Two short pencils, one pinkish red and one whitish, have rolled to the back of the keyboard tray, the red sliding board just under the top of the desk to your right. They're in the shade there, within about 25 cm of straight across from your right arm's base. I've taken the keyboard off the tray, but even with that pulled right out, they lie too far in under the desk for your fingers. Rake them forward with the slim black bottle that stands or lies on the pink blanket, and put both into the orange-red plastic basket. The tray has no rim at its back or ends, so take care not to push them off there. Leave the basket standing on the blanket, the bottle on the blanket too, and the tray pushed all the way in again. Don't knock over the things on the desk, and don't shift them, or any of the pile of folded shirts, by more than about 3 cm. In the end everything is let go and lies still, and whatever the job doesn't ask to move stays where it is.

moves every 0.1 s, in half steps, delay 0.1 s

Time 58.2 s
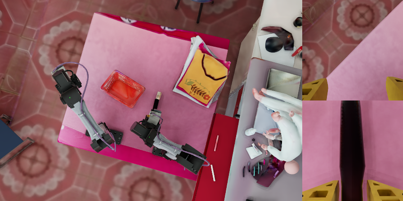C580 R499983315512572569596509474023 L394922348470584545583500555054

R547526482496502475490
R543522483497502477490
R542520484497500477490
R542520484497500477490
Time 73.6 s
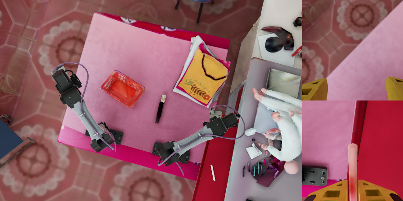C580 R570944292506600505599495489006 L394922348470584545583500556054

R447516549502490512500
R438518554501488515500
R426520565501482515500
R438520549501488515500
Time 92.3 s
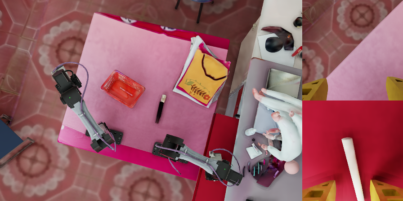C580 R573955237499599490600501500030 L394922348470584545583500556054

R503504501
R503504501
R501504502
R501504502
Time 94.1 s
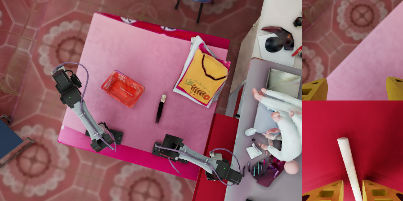C580 R574955237500599488600500499013 L394922348470584545583500556054

R498504501504500503495
R498504501504500503495
R498504501504500503495
R499504503504500503495
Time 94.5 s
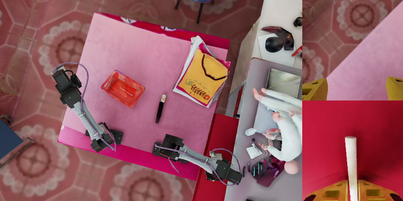C580 R574955237500599488600500499006 L394922348470584545583500556054

R499504503504500503495
R492500507505500504506
R486496508505500509500
R481480510506500511500
R473464512508500514500
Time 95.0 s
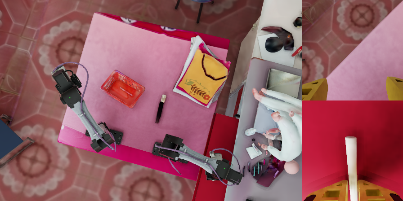C580 R574955237500599488600500499006 L394922348470584545583500556054

R481446510506500511500
R491430505503500501500
R501434502500500496500
R500446500500500496500
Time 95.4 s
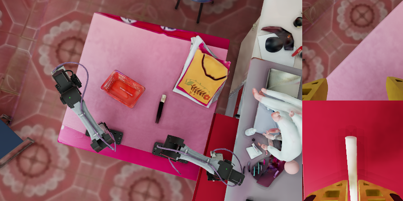C580 R574950237498599489600502499006 L394922348470584545583500556054

R495464503
R491472505
R492476507
R492476507
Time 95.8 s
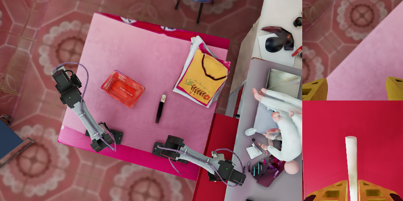C580 R575948237499599489600501499006 L394922348470584545583500556054

R491476505
R491476505
R493480504
R494488506
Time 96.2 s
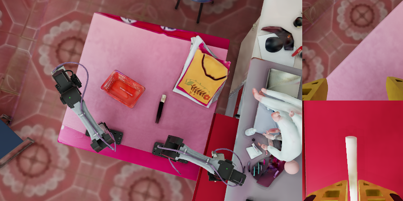C580 R574946237499599489600501499006 L394922348470584545583500556054

R496494505
R497496504
hold
hold
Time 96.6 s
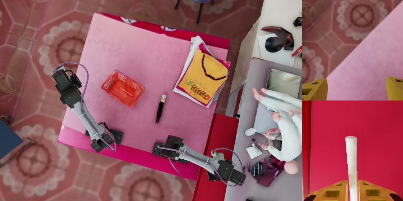C580 R573945238498599490600502499006 L394922348470584545583500556054

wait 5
R501498502
R501498506498502496500
R503496523500504496500
R506498540502504495500
R506500565505502493500
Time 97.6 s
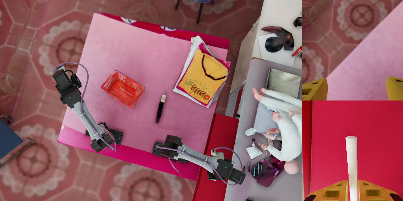C580 R574944239500599489600500499006 L394922348470584545583500556054

R501502581508502493500
R496508573507502496500
R488514575510500501500
R485518578511498503500
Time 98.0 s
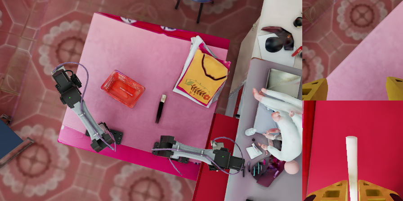C580 R576942251508599491600492504006 L394922348470584545583500556054

R483518591511494503500
R483518566509500504500
R478518564509500504500
R476520570508498507500
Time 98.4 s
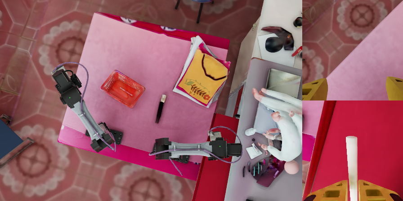C580 R575942263511599496599490511006 L394922348470584545583500556054

R473520585510492506500
R477518567508496507500
R472518563509498509500
R468520567507496510500
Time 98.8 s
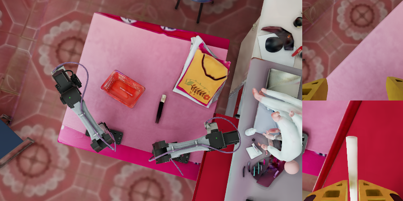C580 R573942275511599501598489518006 L394922348470584545583500556054

R461520580508490511500
R466520559506496511500
R462518557507496512500
R458518561505496513500
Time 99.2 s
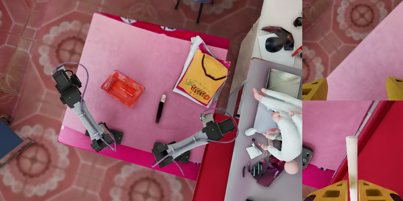C580 R569942286510599506596489526006 L394922348470584545583500556054

R450520575506490515500
R460520556503496514500
R458520552501496515500
R453520557497494515500
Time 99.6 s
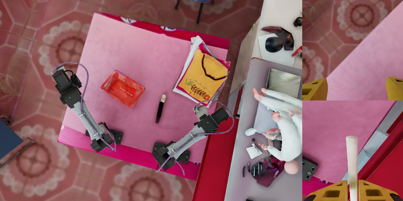C580 R562942297506599510593491534006 L394922348470584545583500556054

R444520569498490517500
R460518553497496515500
R460514551498498513500
R453508557498496513500
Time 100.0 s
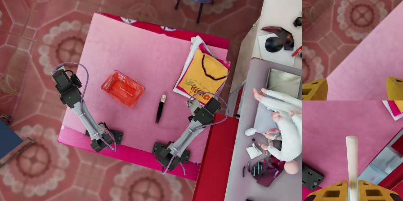C580 R554944305500599510590496542006 L394922348470584545583500556054

R440508569498490513500
R456508553497496511500
R453510548494496510500
R447510549494496510500
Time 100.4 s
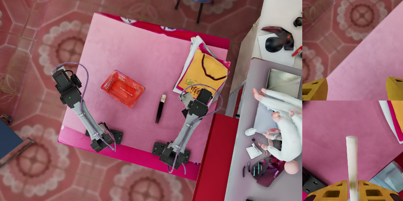C580 R546943314495599510587499550006 L394922348470584545583500556054

R434510558492490511500
R449512544494496510500
R448514542493496508500
R440514544492496507500
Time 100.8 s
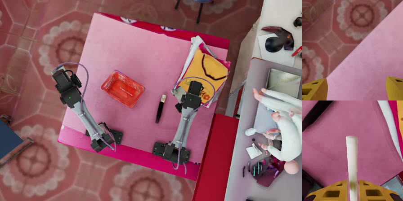C580 R537943321491599508583502556006 L394922348470584545583500556054

R426512553492490507500
R444514544492496507500
R444516539493498504500
R438516540492496502500
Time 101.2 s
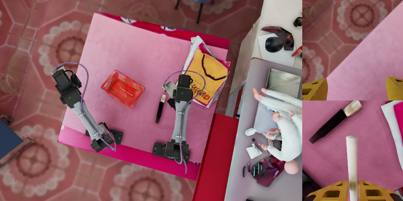C580 R527943327489599505578505562006 L394922348470584545583500556054

R422518549494492501500
R442518540494496501500
R443522538494498501500
R436522541496496500500
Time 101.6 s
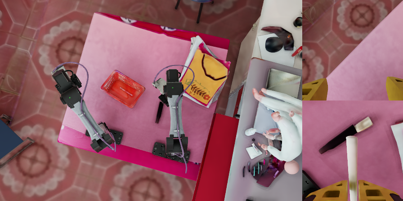C580 R516944331488599502573507568006 L394922348470584545583500556054

R419524548497492499500
R438524540
R440526541499498498500
R434526542501496497500
